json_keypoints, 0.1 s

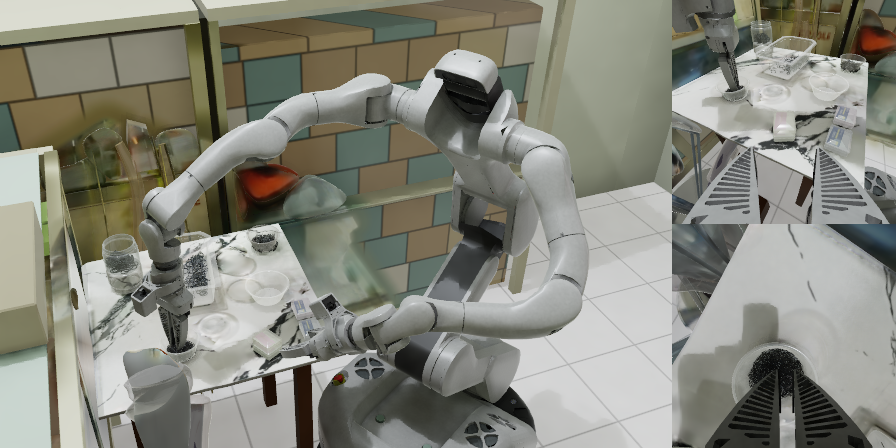R 572 -413 31, 3 0 -100, 3 -100 0, 16. L 434 -126 100, -6 -77 -64, -100 8 0, 79. Base. Camera 1316 726 1276, -63 -53 -56, -64 77 0
{"right": {"points": [569.1, -413.5, 150.7, 571.9, -395.2, 30.8, 573.1, -431.3, 30.7]}, "left": {"points": [441.0, -34.4, 176.6, 385.0, -122.7, 99.7, 483.4, -130.1, 99.9]}, "base": [0.0, 0.0, 0.000]}

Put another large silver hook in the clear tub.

{"right": {"points": [569.2, -413.7, 150.7, 572.1, -396.4, 30.8, 573.2, -430.2, 30.7]}, "left": {"points": [441.2, -34.4, 176.4, 384.5, -122.6, 99.5, 484.2, -130.1, 99.6]}}
